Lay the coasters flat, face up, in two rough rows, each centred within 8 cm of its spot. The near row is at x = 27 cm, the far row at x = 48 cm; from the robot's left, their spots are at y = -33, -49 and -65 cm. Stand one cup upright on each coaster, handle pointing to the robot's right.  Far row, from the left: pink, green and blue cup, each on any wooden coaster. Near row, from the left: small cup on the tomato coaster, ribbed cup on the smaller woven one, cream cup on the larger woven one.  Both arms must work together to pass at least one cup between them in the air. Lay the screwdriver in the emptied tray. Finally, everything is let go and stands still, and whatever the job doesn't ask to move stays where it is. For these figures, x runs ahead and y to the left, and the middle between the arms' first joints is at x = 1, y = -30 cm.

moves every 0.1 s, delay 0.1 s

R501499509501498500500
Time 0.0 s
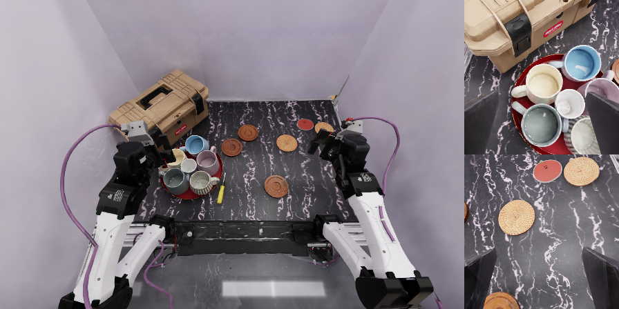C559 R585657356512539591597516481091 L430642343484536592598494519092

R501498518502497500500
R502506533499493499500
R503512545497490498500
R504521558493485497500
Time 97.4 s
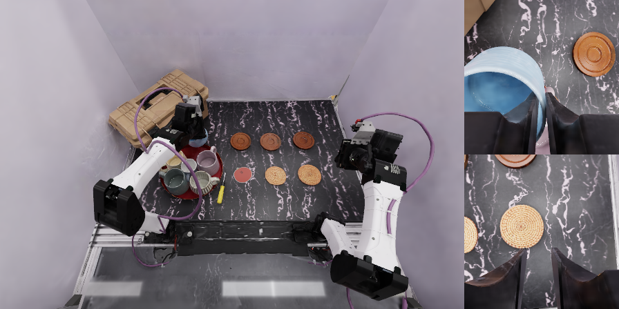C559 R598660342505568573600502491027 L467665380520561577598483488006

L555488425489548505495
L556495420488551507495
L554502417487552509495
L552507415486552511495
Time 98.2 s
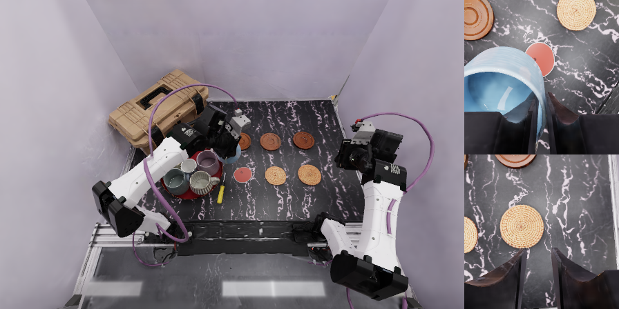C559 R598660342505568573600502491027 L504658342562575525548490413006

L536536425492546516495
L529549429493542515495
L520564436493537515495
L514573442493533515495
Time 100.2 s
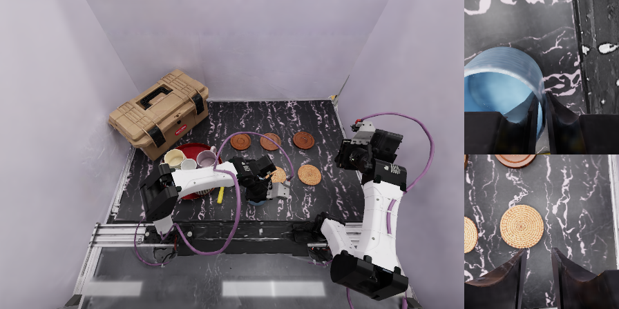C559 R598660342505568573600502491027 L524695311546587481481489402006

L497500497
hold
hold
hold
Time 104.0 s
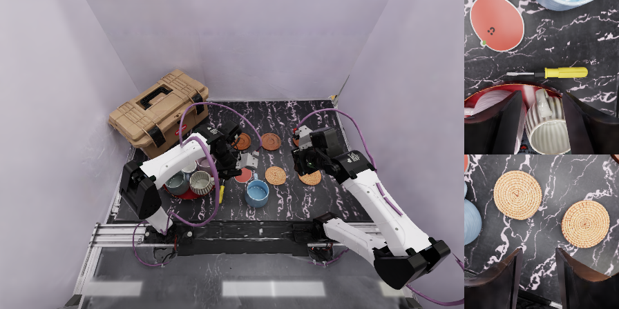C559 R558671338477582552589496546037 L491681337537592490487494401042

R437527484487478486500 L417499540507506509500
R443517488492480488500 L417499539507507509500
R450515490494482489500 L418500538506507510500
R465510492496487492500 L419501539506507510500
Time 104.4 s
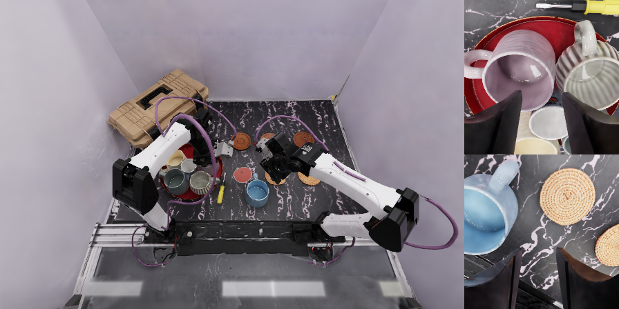C559 R537681333477592532572494569037 L467682352531595498488501401042

R475506495497491493500 L421502542505507510500
R488501497499495496500 L429500541505506509500
R496498497500497497500 L436497538505506508500
R502498496500498497500 L452495527504506507500
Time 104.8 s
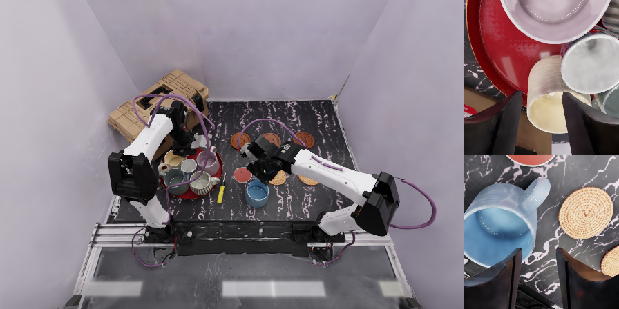C559 R528684332479594527565493576037 L441685367523597503488506401042

R503498496500499497500 L464494518503506505500
R503498496500499497500 L479493508501505504500
R503498496500499497500 L488492503500504502500
R503498496 L493492500
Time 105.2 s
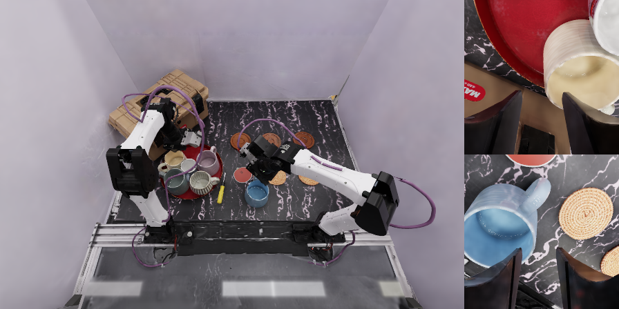C559 R528684332479594527565493576037 L434686372520598505484508402042

R504499497 L494493499
R504500498 L494493497
R503501498 L494493497
R502501499 L495494497
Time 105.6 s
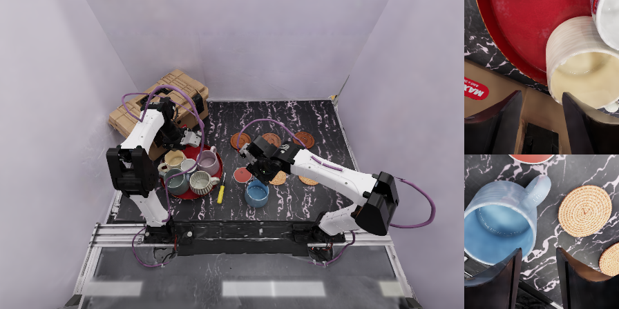C559 R529683332480594527564492576037 L433685372520598505482509402042

L496497497
L498499497
L500501498
hold
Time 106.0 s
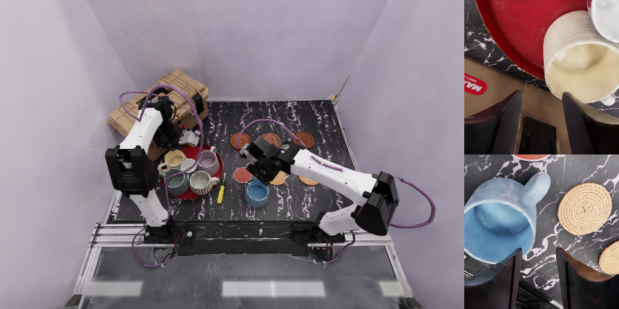C559 R529683331481595527564491576037 L432684372519598504482507402042

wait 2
R497502499500497501500 L498502498502498500500
R494504497501495501500 L495504495503497500500
R493511496501493502500 L496515497503497500500
R492518496501492502500 L498524499503498500500
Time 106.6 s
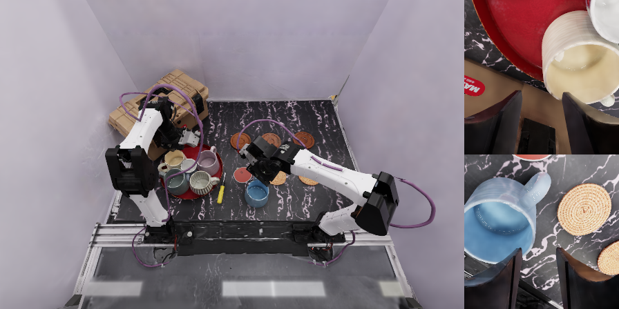C559 R529683331481594527562491578037 L431685371519598503482507402042

R496528498500494502500 L500528504504498500500
R499533500500496502500 L502530508505499499500
R498533501500498503500 L502526508505499499500
R497533503500499503500 L502522507504499499500
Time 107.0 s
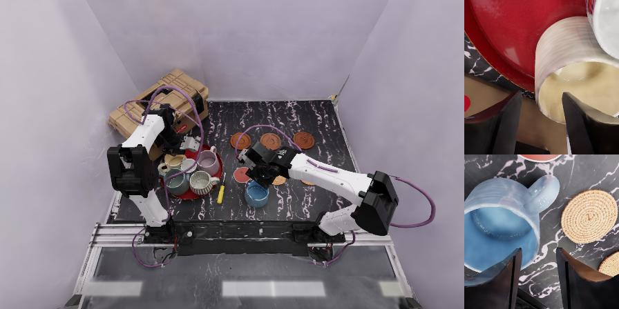C559 R529691330480595526558490581037 L431694371519598504483507402042

R496527504500499503500 L502515506503499500485
R496523503500499503500 L502511503502499500485
R496516502499499503490 L502509501501499500489
R497511501499500503490 L502508498
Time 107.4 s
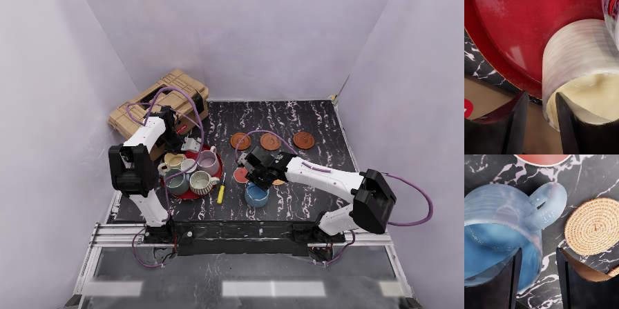C559 R528697331480594527557489582035 L431696373519598507483510402028

R498508500499500503492 L502508497499499499482
R500507499 L502508496499499499482
R501507498498500502482 L502506496499499499484
R502508497498500501482 L502503499
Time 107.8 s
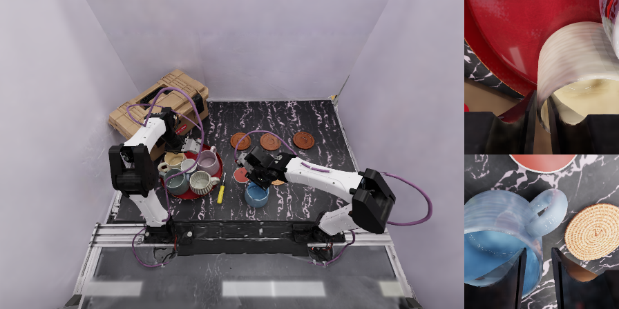C559 R527697332478594527557490582025 L431698372519598506483509402009

R502506498498500501484 L501501500500499499493
R501503499 L501501499500499500494
R499501500500500501492 L501496498500500500494
R500501499500500500494 L501491498499500500494
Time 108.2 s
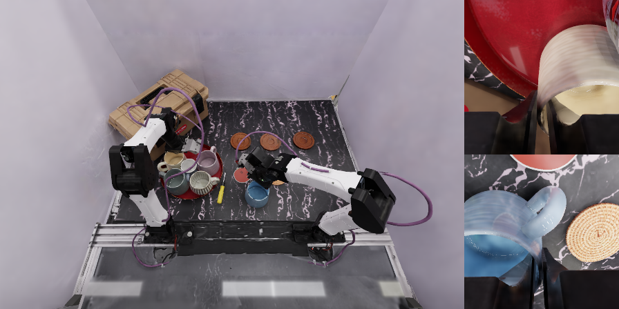C559 R528698332478594526557491582006 L431698372519598507484510402007

R500497499500500500495 L500479498
R500494499500500500495 L500466499
R500486499 L500450500
R500478499 L500436501
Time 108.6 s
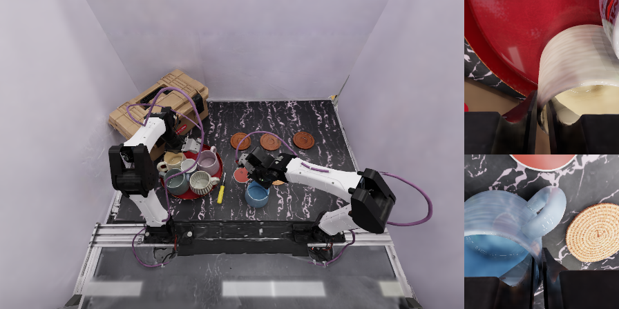C559 R528698332478594526557491582006 L431696372519598506484509402007

R500470499 L500436499
R499462499 L500441495
R496461502502500503495 L500456490
R494463503502500504495 L500467489497500500494
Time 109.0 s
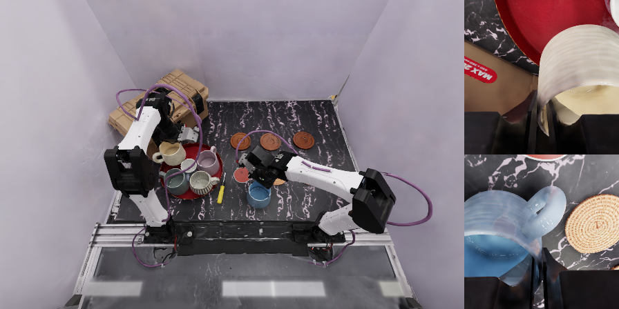C559 R529695331481595524557491582006 L431678375519598509485512402007

R496471502502500504495 L500478490
R496475502502500503495 L500484493
R496477503503501504495 L500486496
R495477504503501504495 L500486499
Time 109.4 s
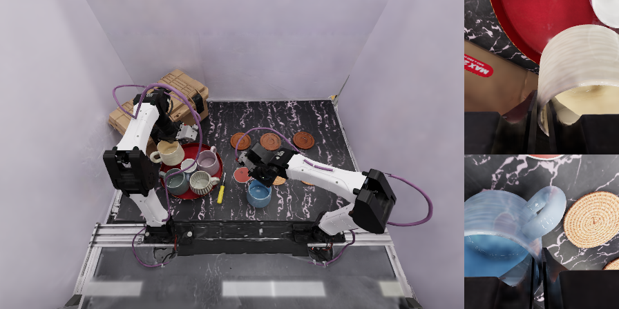C559 R530693330481596523556491582006 L431676372519598506485509402007

R494477505504501505495 L500485501
R493477505504501505495 L500485501
R494480505504500505495 L500487501
R496486503503500503495 L500492499
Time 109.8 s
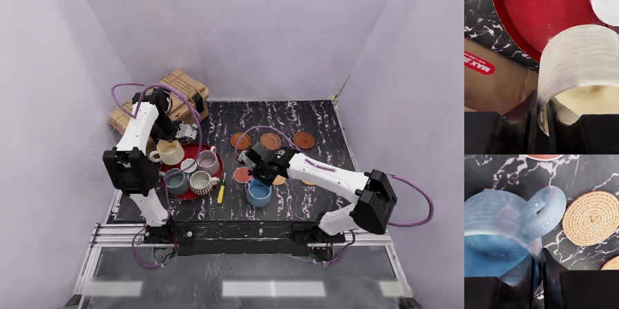C559 R528689331479594525557491582006 L431673373519598507485510402007

R499494501 L500497498
L500498499
R500503499 L500498500
R499503500 L500498501
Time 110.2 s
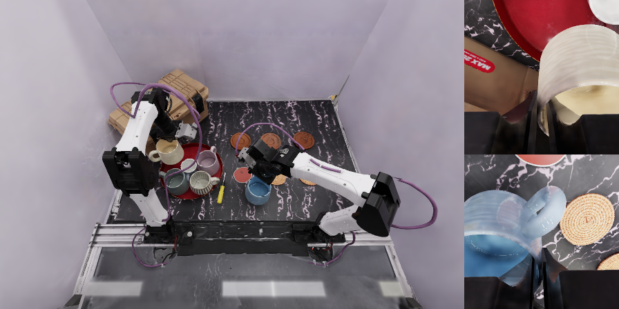C559 R528687331478594526557491582006 L431673372519598506485509402007

R499502501 L500498501
R499502501 L500498501
R499502501 L500498501
R498502500 L500498501
R499502500 L500498501
R499502501 L501498501
R499502501 L500498501
R504502505500504500495 L505495498501497500494
R509501509500507500495 L510492495501494500494
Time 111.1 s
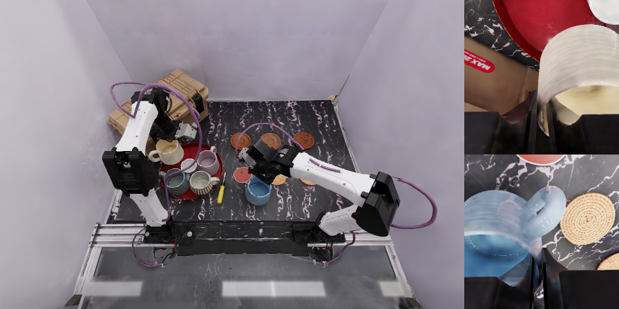C559 R528687331478594525557491582006 L431673372519598506485509402007

R521499519500515500495 L521485488501486500494
R532498528500522500495 L530477482501480500494
R545497538500531500495 L541471473501471501494
R554496543500537499495 L547469466500463501494
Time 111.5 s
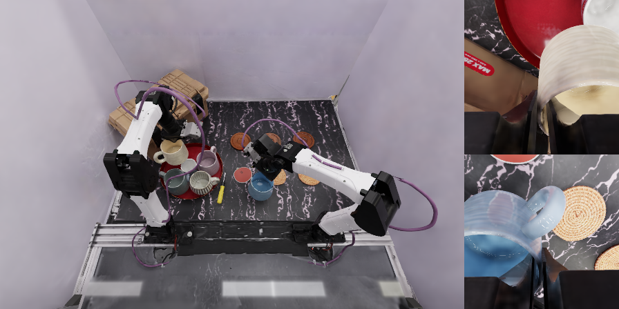C559 R534687337481594528568492573006 L438670370519598508494510401007

R560496548500541498495 L550476460499457502494
R563496549499543497495 L550484457498453502494
R564496548499543497495 L548493458497450502494
R565496546498544498495 L547498460497448502494
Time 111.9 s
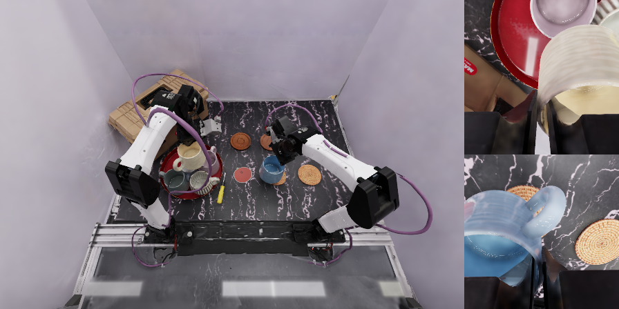C559 R551686353494594533592493539006 L456662359514598514524510403007

R565496545498544498495 L547501461498447502494
R565496544498544498495 L549501462499446502494
R565496543498544498495 L554501465501446499494
R564496542497545498495 L558503469502445496494
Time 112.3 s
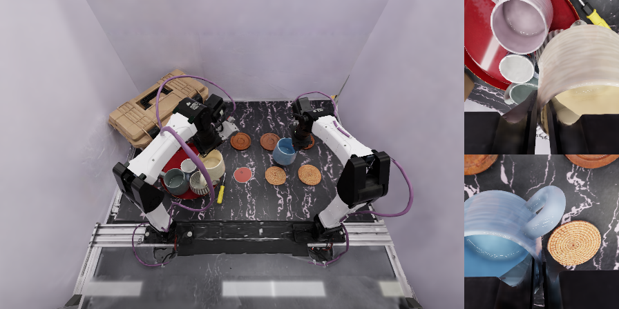C559 R570685370508595531600493495006 L473661345507599516560509421007

R562496538497543498495 L560511469501445495494
R559496534496542498495 L561516468501444494494
R549500524496536498495 L557532469500447497494
R541502515495531498495 L553545471499450500494
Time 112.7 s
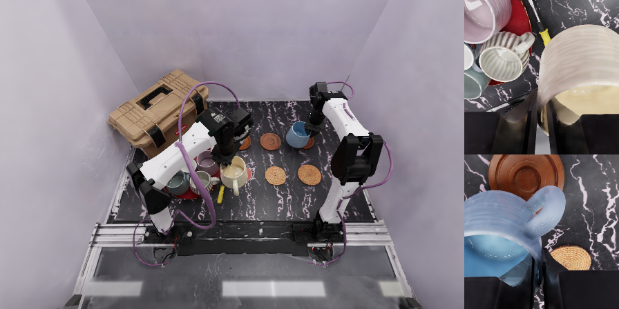C559 R590685390521595525587494451006 L493662331503598519591505459007

R527510503495522498495 L547559477497455503494
R518515495494515498495 L543571481496458506494
R509518490495509497495 L536572486497465506494
R505519490496505497495 L531567490498471505494
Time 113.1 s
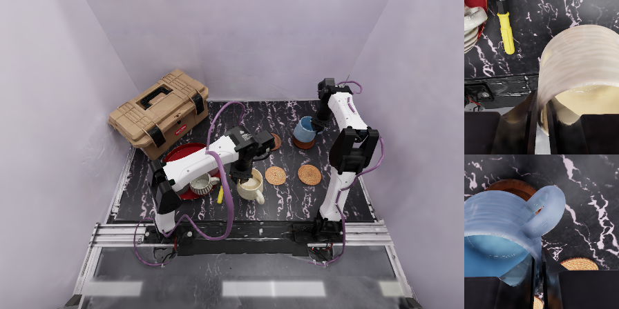C559 R597688393524595519577493437006 L504675323493599513599508490007

R505515490497503497495 L522554495500479503494
R505511492497502497495 L515545499501485501494
R505503494499502497495 L508539501501491501494
R505501496499502497495 L504536501501495501494
